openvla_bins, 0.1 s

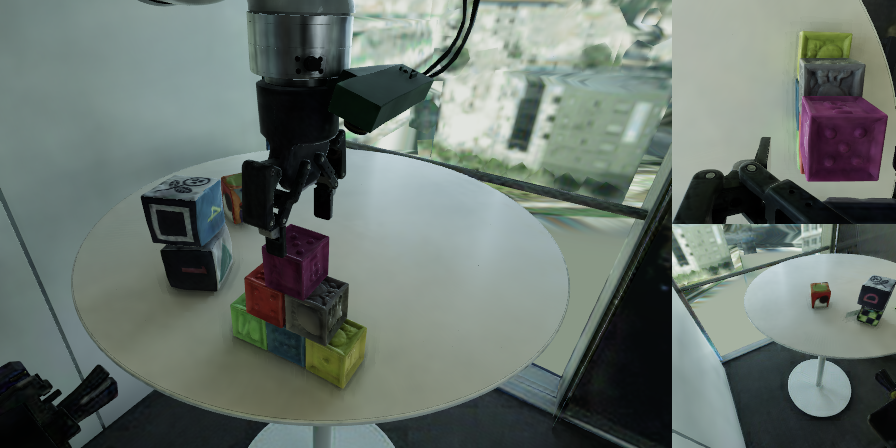R -37 13 427, -2 87 50, -49 43 -76, 88. Camera 389, 3 -87 -49

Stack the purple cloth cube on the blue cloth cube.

124 116 133 128 132 130 255
